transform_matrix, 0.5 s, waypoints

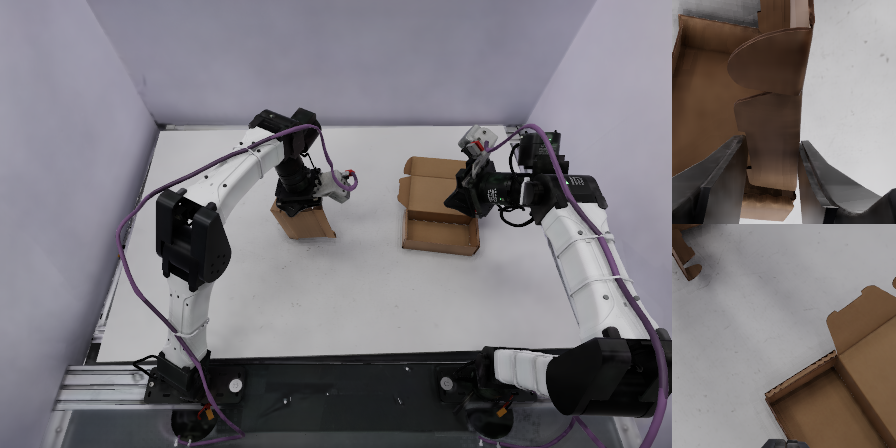R 316 -223 246, 51 63 -59, 77 -64 -2, 0. L 368 106 138, -5 -22 -98, -100 9 3, 23. Camera -110 9 862, 51 0 -86, 0 -100 0
right matrix: 0.385 0.771 0.508 0.316 0.444 -0.637 0.630 -0.223 0.809 -0.017 -0.587 0.246; gripper: 0.000
left matrix: -0.078 -0.996 -0.047 0.368 -0.973 0.086 -0.216 0.106 0.219 0.029 -0.975 0.138; gripper: 0.023

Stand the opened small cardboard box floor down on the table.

right matrix: 0.385 0.770 0.508 0.316 0.442 -0.637 0.631 -0.223 0.810 -0.019 -0.586 0.246
left matrix: 0.139 -0.979 0.150 0.374 -0.635 -0.204 -0.745 0.196 0.760 0.008 -0.650 0.136; gripper: 0.016
